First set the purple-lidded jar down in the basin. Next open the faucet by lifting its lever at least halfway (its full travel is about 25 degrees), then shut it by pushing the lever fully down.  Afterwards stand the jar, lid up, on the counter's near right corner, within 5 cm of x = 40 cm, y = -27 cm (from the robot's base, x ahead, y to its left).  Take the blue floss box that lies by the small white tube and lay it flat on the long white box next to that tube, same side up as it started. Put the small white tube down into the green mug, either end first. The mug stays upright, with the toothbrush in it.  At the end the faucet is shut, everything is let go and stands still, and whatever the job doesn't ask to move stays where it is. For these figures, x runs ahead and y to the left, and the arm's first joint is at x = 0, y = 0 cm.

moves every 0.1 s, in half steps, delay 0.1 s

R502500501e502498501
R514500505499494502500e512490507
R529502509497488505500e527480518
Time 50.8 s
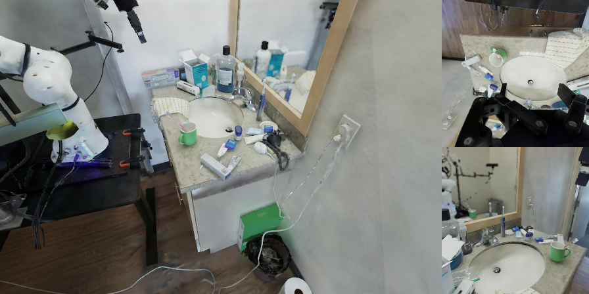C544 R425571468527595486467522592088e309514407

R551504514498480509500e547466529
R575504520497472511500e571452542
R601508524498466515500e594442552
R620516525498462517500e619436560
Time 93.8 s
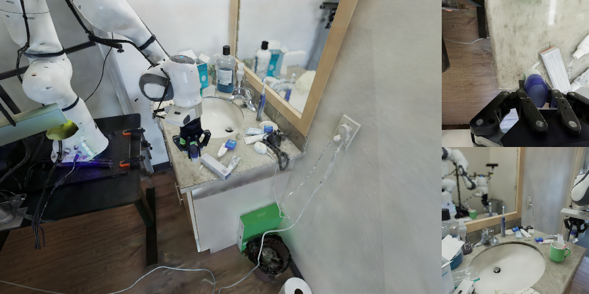C544 R475645386502599489596501528035e388505418

R475558484498528499490
R483546490498524499490
R489540497500518500490
R492534502500514500490
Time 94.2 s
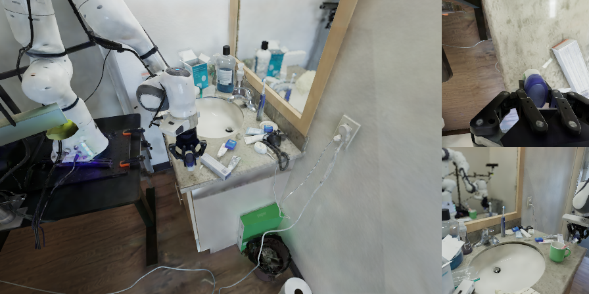C544 R472653383502599488598501518035e392507418

R495528503502512500490
R497524503500510498490
R499522502500508498490
R499522502500508500490
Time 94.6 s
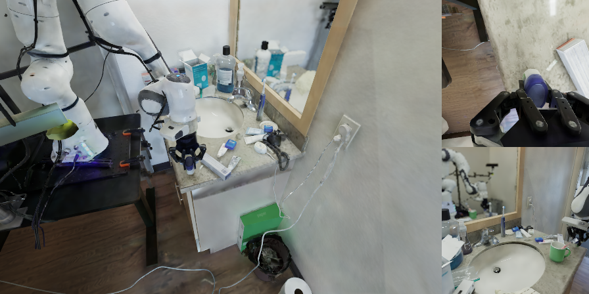C544 R471657382501599488599500515035e396509419

R497522503502508500490
R499518502502508500490
R500510500
R500504502
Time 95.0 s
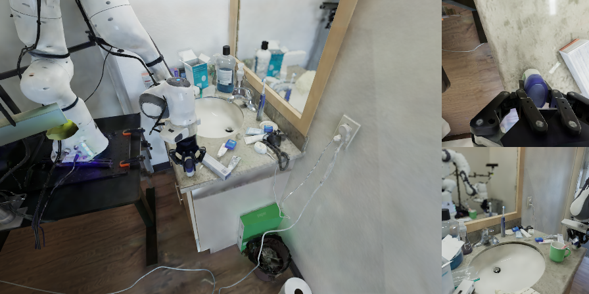C544 R471660383501599488599500512035e398511420

hold
hold
hold
hold
hold
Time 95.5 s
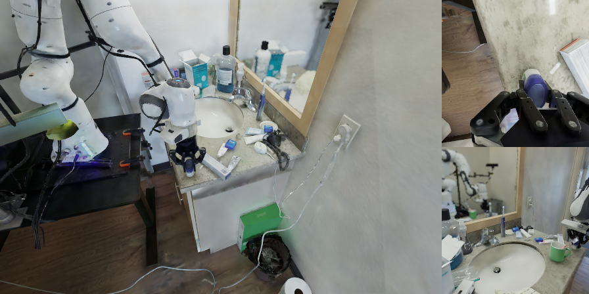C544 R471660383501599488599500512035e398511420

hold
hold
hold
R500500500500500500523
R500500500500500500523
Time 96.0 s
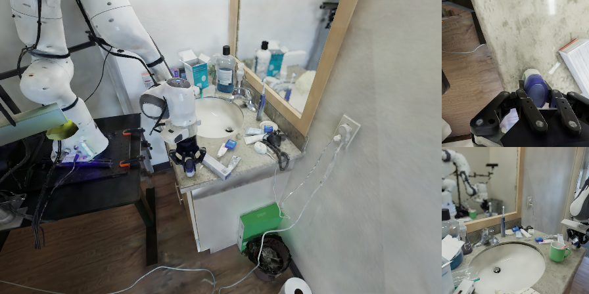C544 R471660383501599488599500511035e398511420

R500500500500500500523
R500500500498500500517
R498500500498500500508
hold
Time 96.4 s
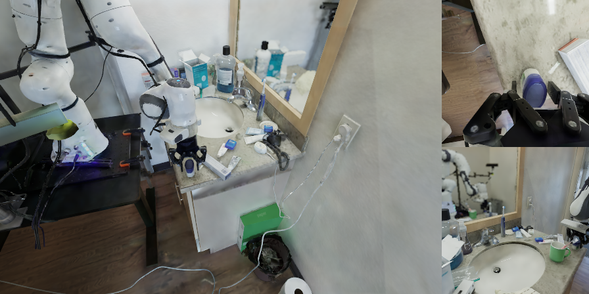C544 R471660383501599488599500511058e398511420

hold
R498474500
R498448500
R502408510502506501500
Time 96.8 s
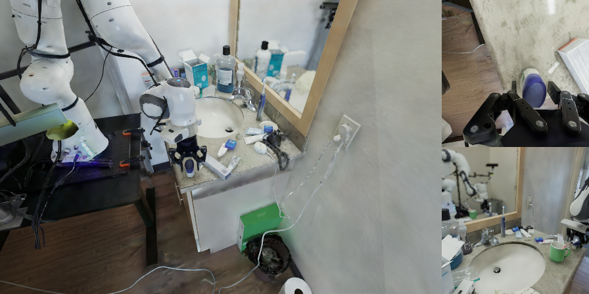C544 R471660383501599488599500510058e398511420

R503378520507514504500
R516388546509518504500
R523412564509520504500
R524444570507518504500
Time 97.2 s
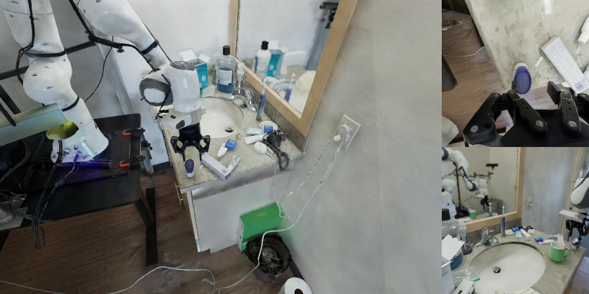C544 R475646386501599490600500503058e390506419

R531476573504516507500
R537498573504516507500
R544508573506518507500
R553518569506520507500
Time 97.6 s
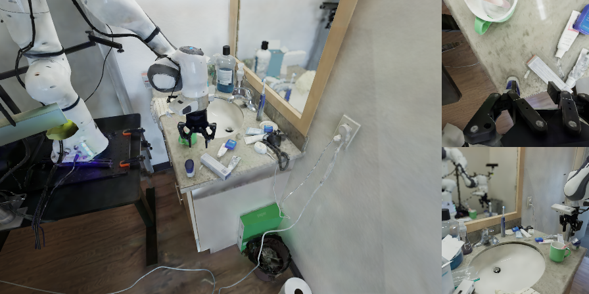C544 R480641397499600493600500495058e388505420

R562524567506520507500
R565524562504518507500
R573524558504518509500
R576524557504520509500
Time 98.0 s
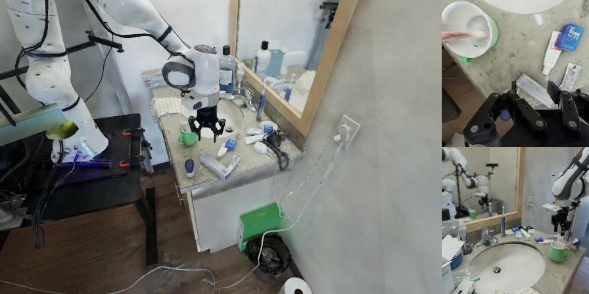C544 R489643408498600496599502486058e395509425

R577524552506520507500
R578524548506518507500
R573522541506516507500
R565518535506514507500
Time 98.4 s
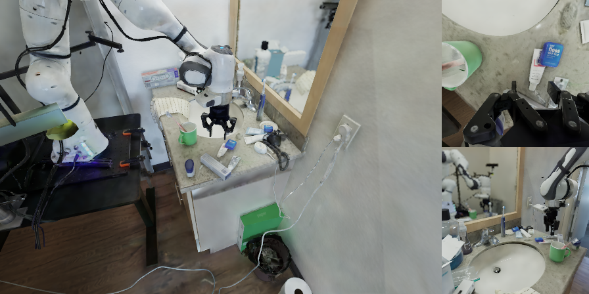C544 R499646416496600498597504477058e403515430

R556516527506514507500
R544512520505510505500
R537510515505508505500
R528508513505508505500
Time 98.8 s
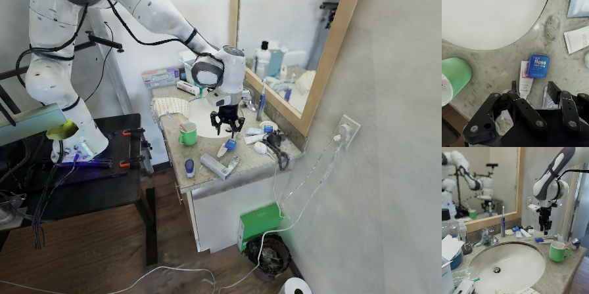C544 R507648420495600499596505472058e409520433

R524506512505508505500
R522506513505506505500
R522506513505506503500
R520506513505506503500
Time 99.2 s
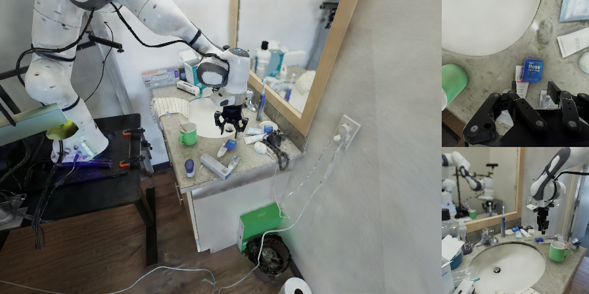C544 R510648422494600500595506469058e412523433

R518506512505506505500
R513504509505504505500
R508502506505502503500
R505502505
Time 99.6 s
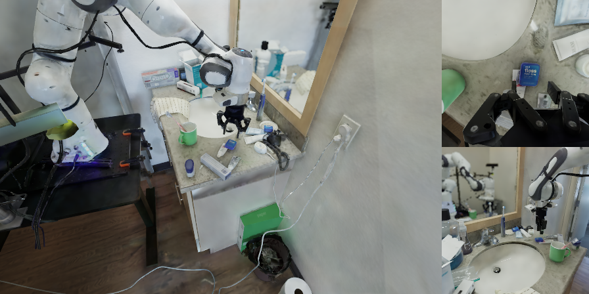C544 R512649423494600501594506468058e413524434

R501500504
R501500504
R501500504
hold
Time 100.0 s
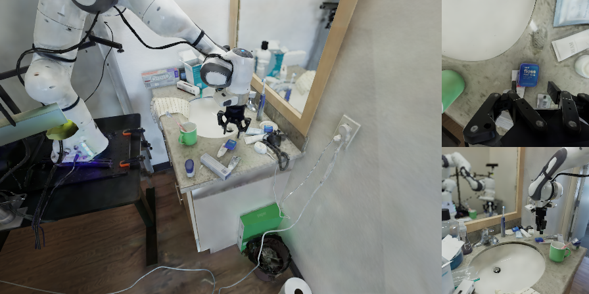C544 R513649423494600501594506467058e413525434

hold
hold
hold
hold
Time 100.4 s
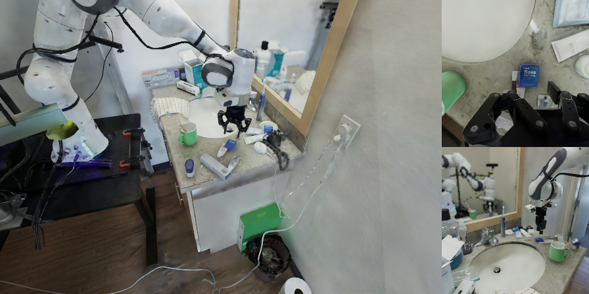C544 R513649423493600503594508466058e414525434

hold
hold
R506520499500506500500
R510538498500512500500
R510536498498512500500
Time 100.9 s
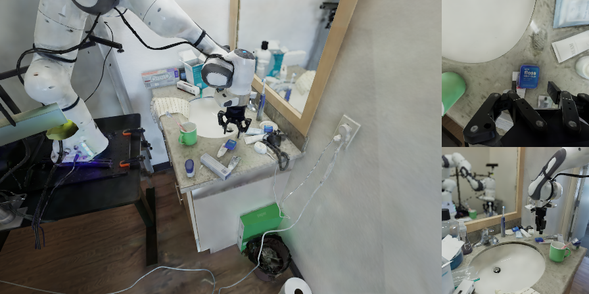C544 R513650424493600503594508466058e414526434

R509544496498510500500
R510542498498508499500
R510540499497506497500
R512530499497506495500
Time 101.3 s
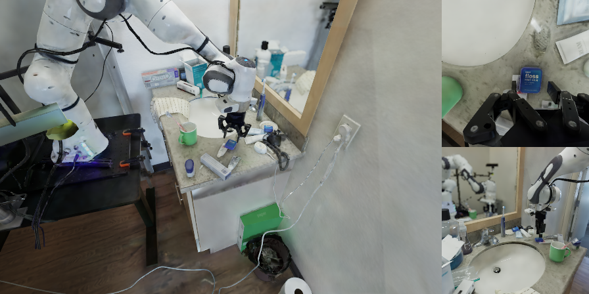C544 R513656423490599504593510464058e417529434

R510524499497506495500
R508520498497504495500
R506520499499504496500
R504520499499504496500
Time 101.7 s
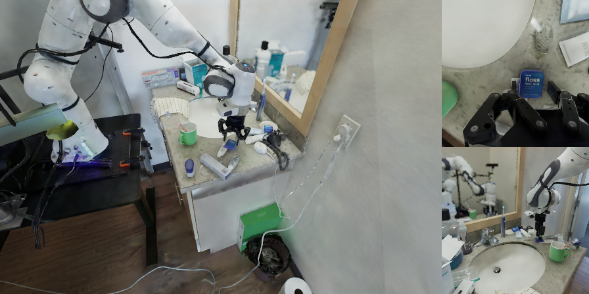C544 R513660423490599503593510463058e419531435

R503520497499504494500
R503520497497504495500
R503516497497504495500
R502510500497504495500
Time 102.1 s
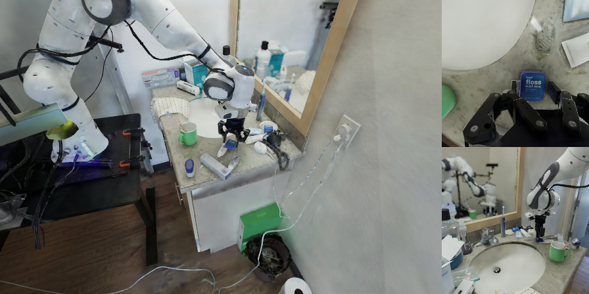C544 R513663423490599504592510463058e420532435

R504506499499504494500
R504502499499504494500
hold
hold
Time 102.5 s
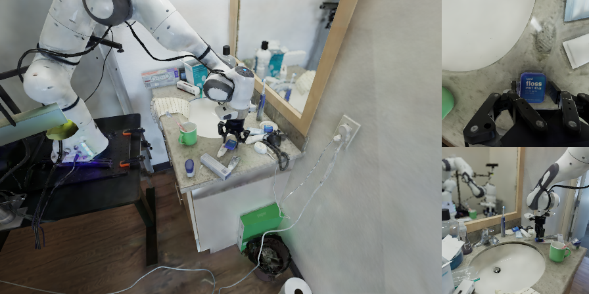C544 R513664423491600504592510463058e420533435

R498502499497502497460
R496502499498502499460
R494500500500502500460
R494498500500502500460
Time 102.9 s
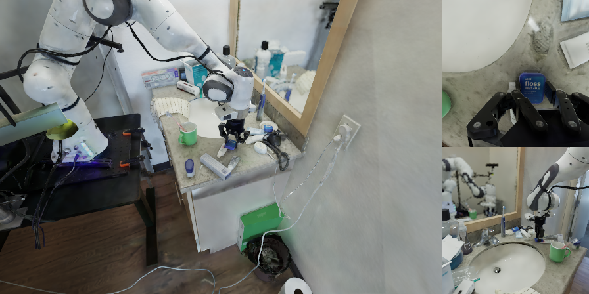C544 R513664423493600503592508462044e420533435

R494496500500500500460
R494496500500500500460
R494496500500500500460
R494496501
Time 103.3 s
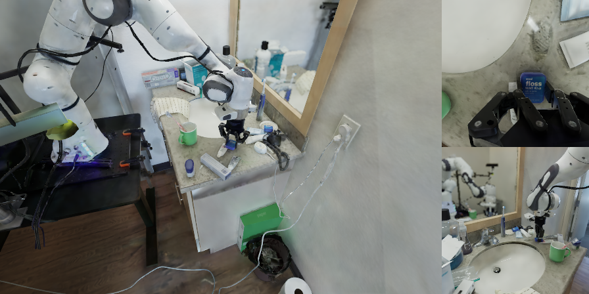C544 R513664423493600503592508461042e420533435

R494496501
R496496501
hold
hold
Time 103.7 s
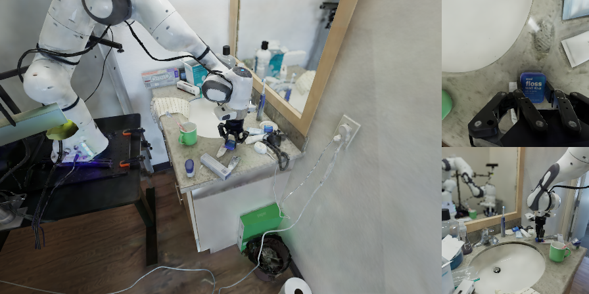C544 R513664423493600503592508461042e419532435

hold
R502498501
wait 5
R501480498500494500490
R503460497500488500490
R497448488500474498490
R487442481500460498490
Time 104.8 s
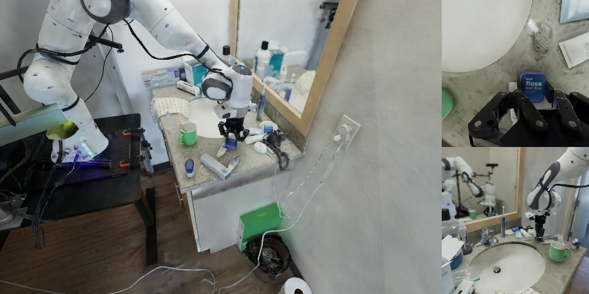C544 R514661423494600503593507463042e418531435

R471450468502452500490
R462458456502448500490
R458470447502446500490
R457476445501444498490
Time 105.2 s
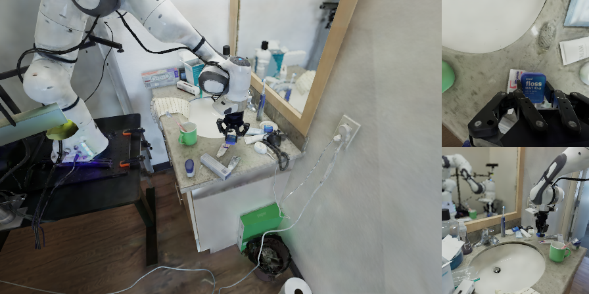C544 R513655421496600502598505480042e415526433

R458482447503444495490
R458486451503444495490
R458488451503444495490
R460488450503444495490
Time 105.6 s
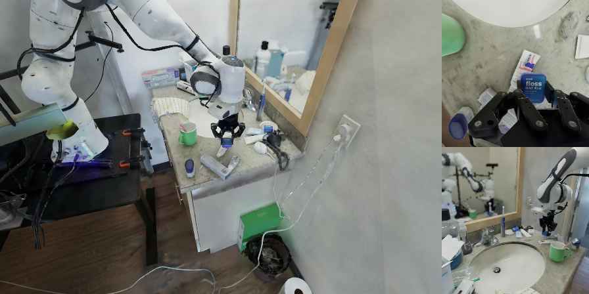C544 R507652412497600502600503510042e411521428

R462490448503446495490
R462490448502446493490
R462492448502444493490
R462492448502444493490
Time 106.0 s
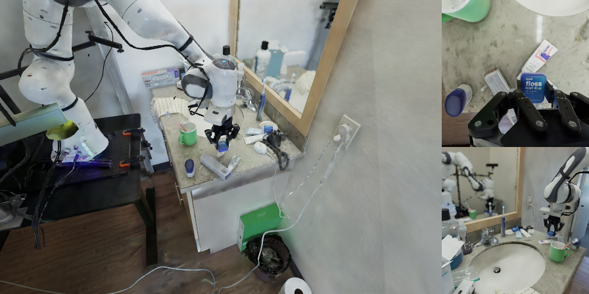C544 R502651405499600503594500535042e407517423

R472494464501460496490
R475494465501464496490
R479494468501464496490
R479496468501464496490
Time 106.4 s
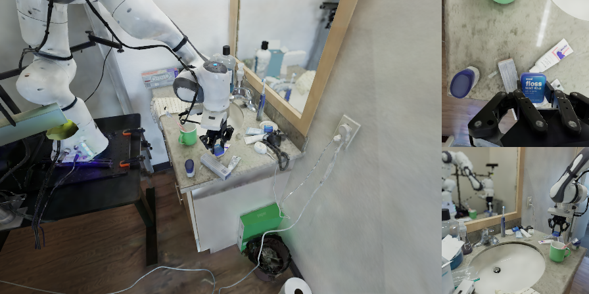C544 R497650400501600504585497552042e404515420

R485496473501472498490
R487496474500476498490
R490496478500478498490
R490496478500478498490
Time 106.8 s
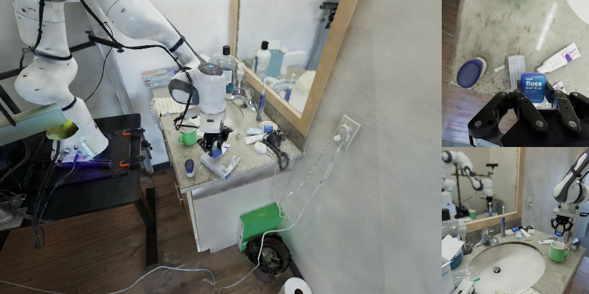C544 R495650397501600505578496563042e403514418

R490496476500478498490
R489496472500478498490
R489498474500480498490
R493498479500486498490
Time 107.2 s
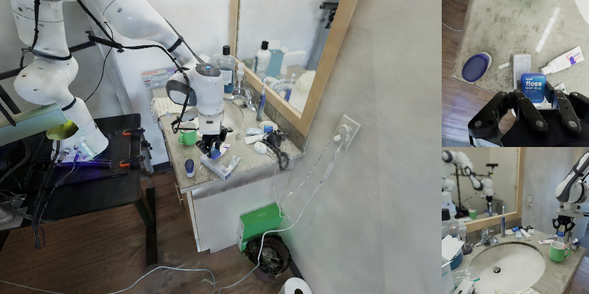C544 R493649395501600505572495569042e402513417

R496498484500490498490
R499498490500492498490
R502498491500494498490
R501498489500494498490
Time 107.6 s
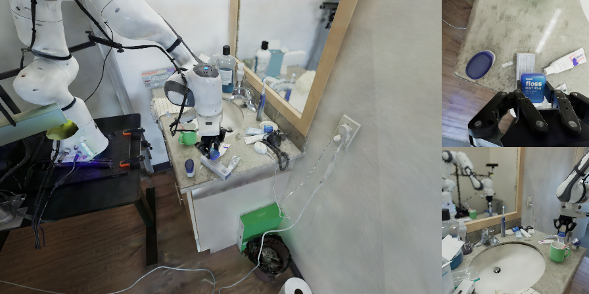C544 R493649394502600506570495571042e401513416

R501500489
R499500490
R500500494
hold
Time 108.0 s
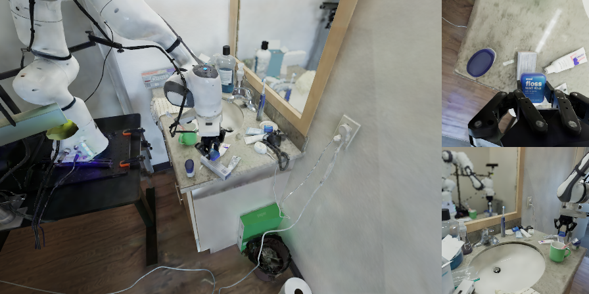C544 R493649393502600506569494572042e401513415

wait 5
R502512493
R506522490
R507530488
R510532489
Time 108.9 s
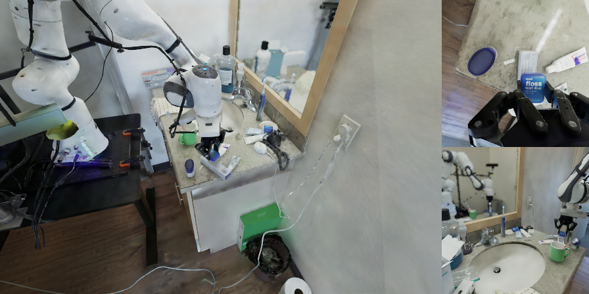C544 R493650392503600505568494573042e401513415

R511536493
R512536497
R512536499
R514534498
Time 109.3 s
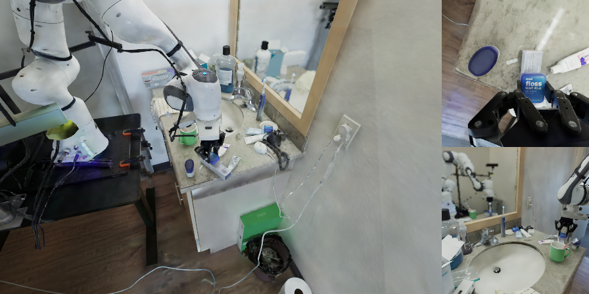C544 R492652391502600505568495573042e403514415

R514534498
R514530498
R515524500
R515518502
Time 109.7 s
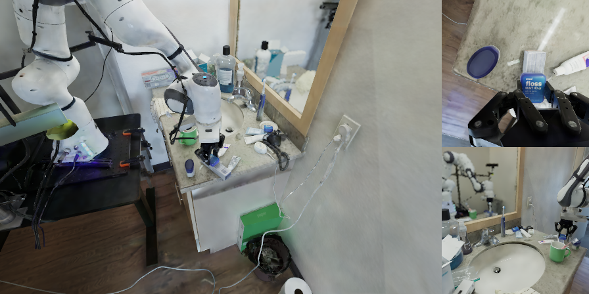C544 R492655391502600504568496574042e404515414

R517516502
R517514502
R516514500
R512510499
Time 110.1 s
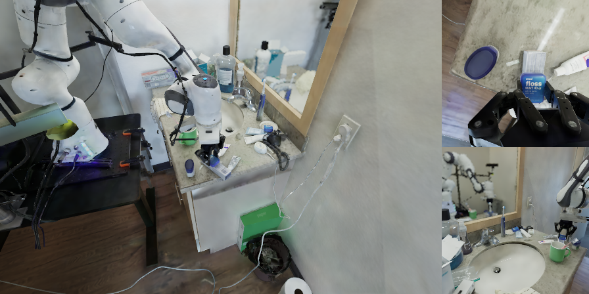C544 R493656391502600505568495573042e405515414

R508506500
R504502501
hold
hold
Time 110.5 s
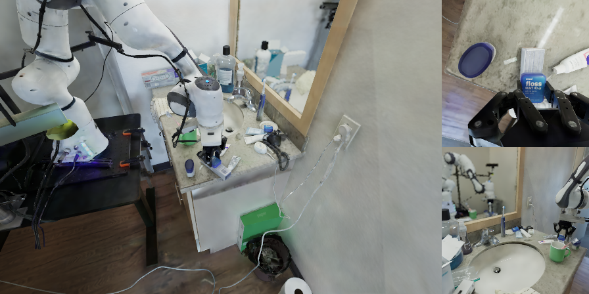C544 R494657391503600505568494573042e407517414

R498498500500500502514
R498498500500500502512
R498498500500500502512
R496498501500500502507
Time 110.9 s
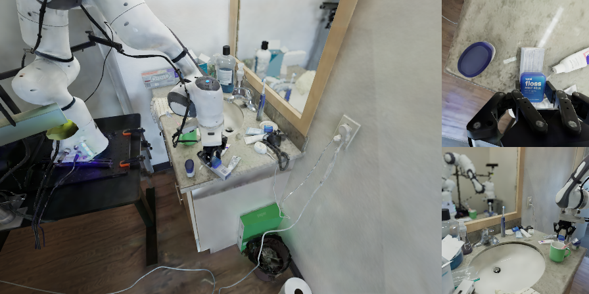C544 R494657391503600505568494573050e407517414

R496498501
R496498501
R496498501
hold
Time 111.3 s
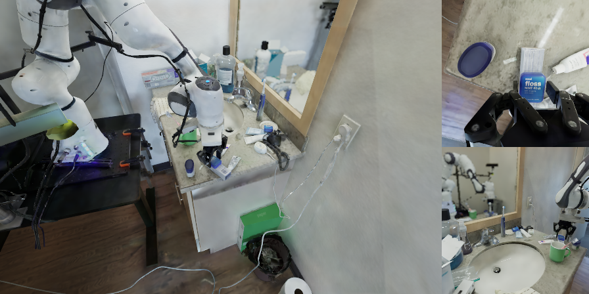C544 R494657391502600505568494573054e407517414

hold
hold
hold
R500478498
R498458499
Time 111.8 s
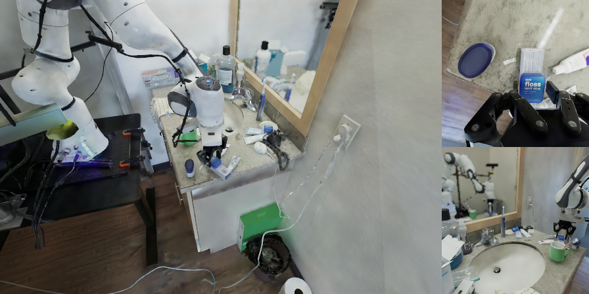C544 R494657391502600506568494573054e406517414

R498452499504514501500
R496450501509528504500
R496458507514542505500
R498466515518548506500
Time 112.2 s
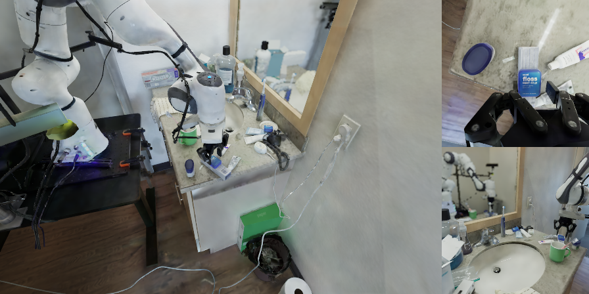C544 R495652391501600508573493568054e405515414

R501474520520552507500
R504480524520554507500
R506486525520554507500
R507490527520554507500
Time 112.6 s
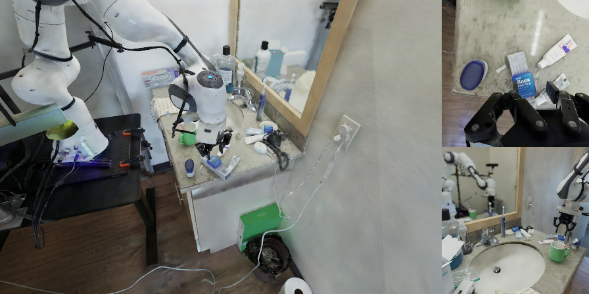C544 R495649393501598518587490547054e404515413

R507494527520554507500
R509498527519554510500
R509500527519554510500
R511504526521554509500
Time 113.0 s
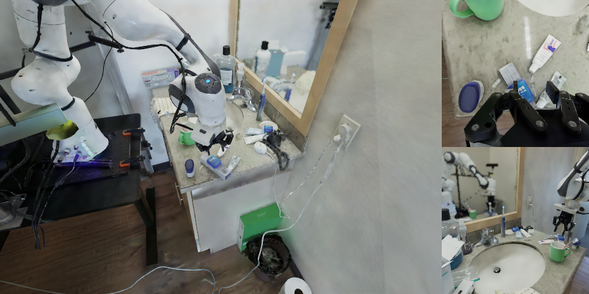C544 R496648397504596528597490523054e404515413

R513508526521554509500
R512510524521554509500
R508510516515540509500
R506510517512538507500
